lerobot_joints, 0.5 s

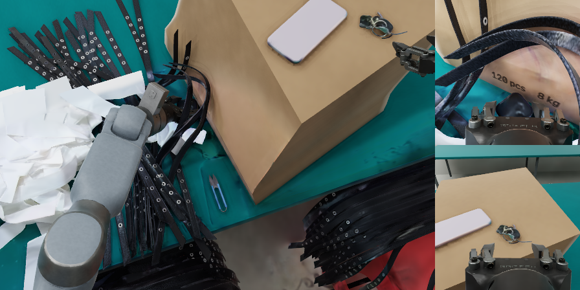R joints 54 25 -76 86 105 -40 11, 706 -352 438, 80 17 -58, 20 -98 -1, 63. L joints -10 -86 77 -12 -83 15 25, 820 74 21, 59 -40 -70, -58 -81 -2, 61. Camera 180 3 1125, 43 0 -90, -1 -100 0
{"right_j1.pos": 53.7, "right_j2.pos": 25.0, "right_j3.pos": -75.6, "right_j4.pos": 86.3, "right_j5.pos": 105.5, "right_j6.pos": -39.6, "right_j7.pos": 11.4, "right_grip.pos": 61, "left_j1.pos": -9.6, "left_j2.pos": -85.5, "left_j3.pos": 76.9, "left_j4.pos": -11.5, "left_j5.pos": -83.4, "left_j6.pos": 15.3, "left_j7.pos": 25.5, "left_grip.pos": 59}

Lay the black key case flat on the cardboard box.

{"right_j1.pos": 53.7, "right_j2.pos": 25.0, "right_j3.pos": -75.6, "right_j4.pos": 86.3, "right_j5.pos": 105.5, "right_j6.pos": -39.6, "right_j7.pos": 11.4, "right_grip.pos": 63, "left_j1.pos": -13.2, "left_j2.pos": -81.2, "left_j3.pos": 78.4, "left_j4.pos": -17.1, "left_j5.pos": -82.0, "left_j6.pos": 15.8, "left_j7.pos": 27.2, "left_grip.pos": 42}
